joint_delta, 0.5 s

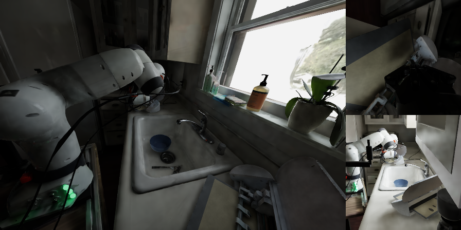R joints -1 64 50 -99 -65 177 90, 484 613 64, 13 73 -67, 11 66 74, 0. Camera 120 -421 441, 56 71 -42, 81 -58 11

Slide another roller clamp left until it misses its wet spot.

R514503488512503497514501
